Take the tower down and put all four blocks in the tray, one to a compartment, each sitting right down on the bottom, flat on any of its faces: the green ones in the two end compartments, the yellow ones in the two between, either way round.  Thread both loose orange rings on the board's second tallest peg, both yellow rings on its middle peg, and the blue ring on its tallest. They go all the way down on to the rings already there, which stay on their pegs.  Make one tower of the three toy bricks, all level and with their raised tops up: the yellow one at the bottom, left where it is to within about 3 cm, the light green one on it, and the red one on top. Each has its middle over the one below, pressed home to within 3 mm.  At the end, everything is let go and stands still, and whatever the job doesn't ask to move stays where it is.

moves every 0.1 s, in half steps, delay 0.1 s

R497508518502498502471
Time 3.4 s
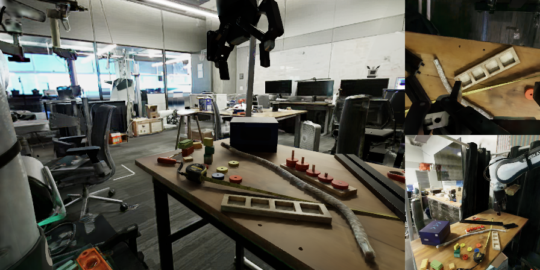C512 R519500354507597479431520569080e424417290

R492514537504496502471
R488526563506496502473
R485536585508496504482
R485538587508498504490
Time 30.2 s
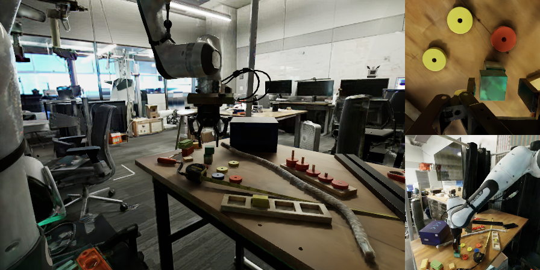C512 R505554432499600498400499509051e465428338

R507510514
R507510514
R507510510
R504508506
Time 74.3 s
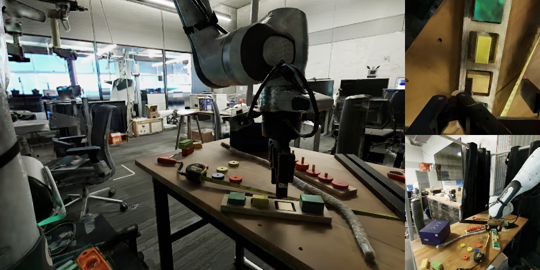C512 R539558364500600500514500599055e461419315

R438476566500474502500
R434482568500472502500
R434484570500472502500
R436486568500472500500
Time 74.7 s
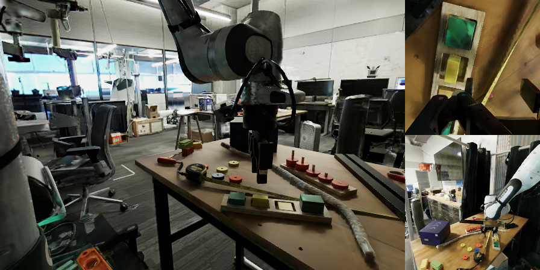C512 R530557375500600500501500600055e459418317

R438486568500472500500
R440488570500472500500
R444490569500474500500
R444496571500472502500
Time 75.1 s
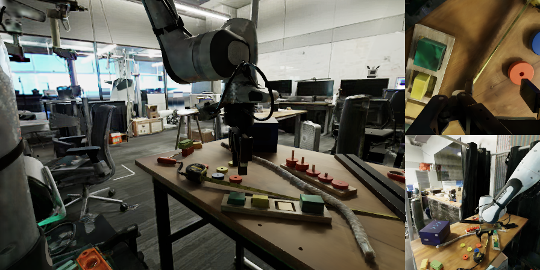C512 R521556387501600500488500599055e457418319

R448504569498472502500
R452510567498472502500
R471510544498480502500
R482522531498478502500
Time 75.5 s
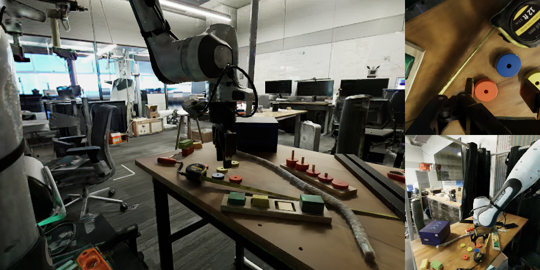C512 R512557397501600501477500597055e456419322

R491530521498478502500
R495536518500476502500
R497534518500480500500
R501530516502484500500
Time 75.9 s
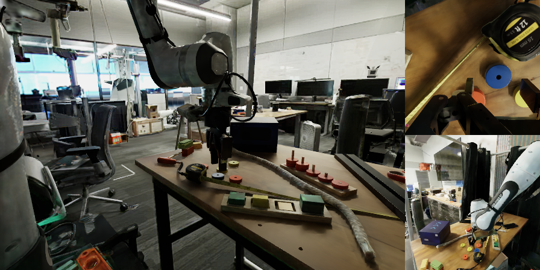C512 R510561399500600499469501595055e458420325

R503526514502490500500
R505522512504492500500
R507520510504492500500
R506520508504494498500
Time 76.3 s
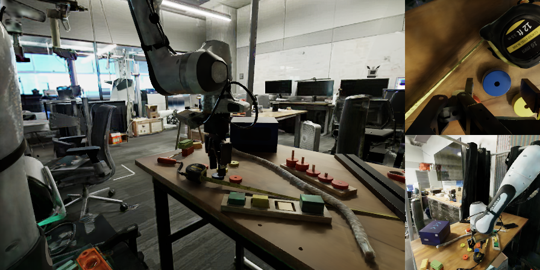C512 R510565399499600499467501594055e460422328

R506518508504494498500
R506516506504494498500
R506510506
R506506506
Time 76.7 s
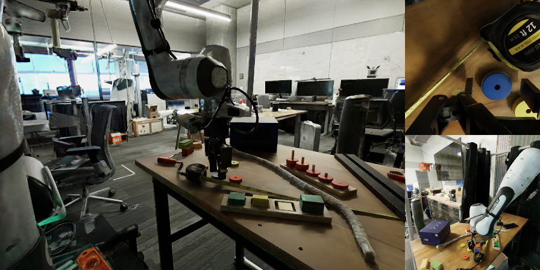C512 R510567400500600499466501594055e461423329

R506502504
R506500504
R506500504
R506500504
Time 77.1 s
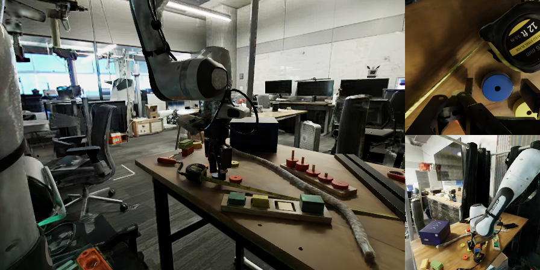C512 R510568400500600499466501594055e462423329

R504500502
hold
hold
hold
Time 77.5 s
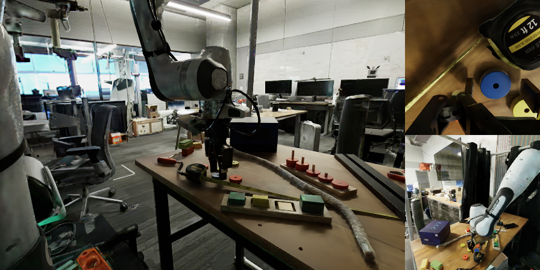C512 R511567400500600500464500593055e462423329

hold
hold
hold
hold
R496500500500502502460
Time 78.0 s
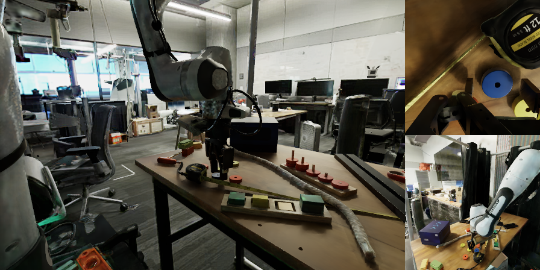C512 R511568400500600500464500593055e462423329

R498500500500502502460
R498500500500502502460
R498500500500500502460
R498500500500500500465
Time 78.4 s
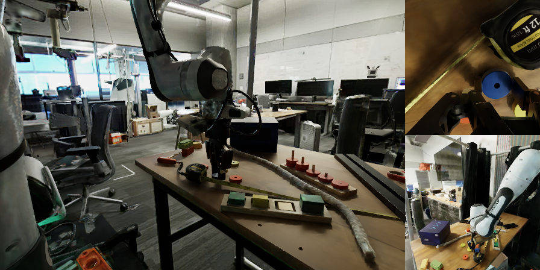C512 R511568400500600500464500593036e462423329

R498500500498500500465
R498500500498500500465
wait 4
R502480500498498500490
R506462502498494500490
R532448506498480498490
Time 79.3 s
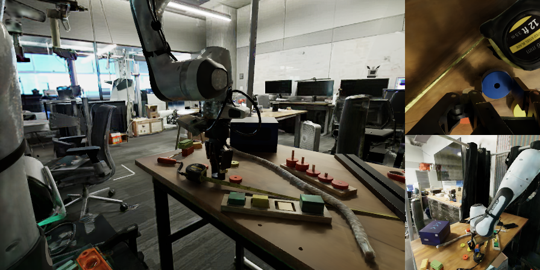C512 R510567400500600500464500593036e462423329

R559436512498466496490
R557446509500470496490
R573452508498466496490
R582458505498460494490
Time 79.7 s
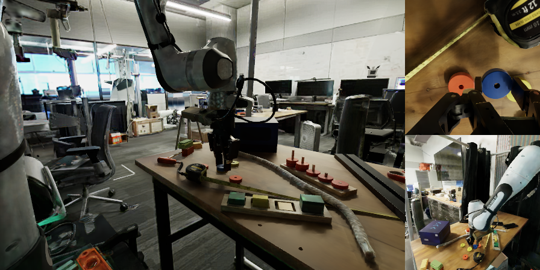C512 R516561403501600500451500587036e461422328

R568468502498468496490
R579472507498464496490
R587474511498460496490
R573482512498468496490
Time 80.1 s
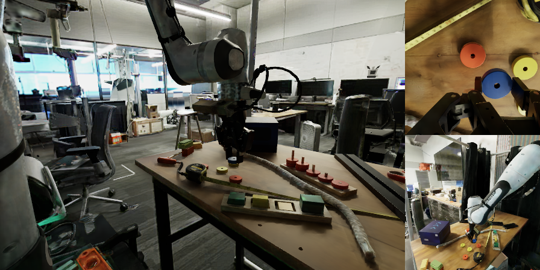C512 R525556404503600501436501577036e463423328

R583482513498464494490
R589482517496460494490
R573484512496466496490
R583482515498464496490
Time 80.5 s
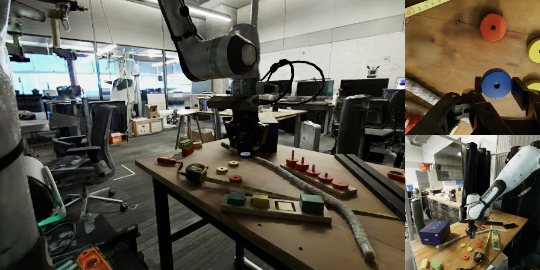C512 R535553407505600501424503565036e466424329

R591478517498460496490
R575482514498468496490
R583480517500464496490
R589480519500460496490
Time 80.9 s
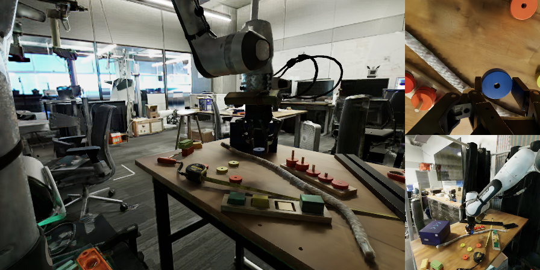C512 R545550409507600503414505551036e470427331

R573484516500466496490
R583482517500464496490
R585482519500462496490
R573484518500468498490
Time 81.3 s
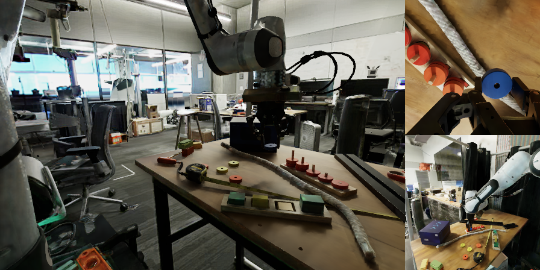C512 R554548411508600504406506535036e475429332

R575486518500468498490
R571490516502470498490
R567492516502472498490
R561492512502476498490
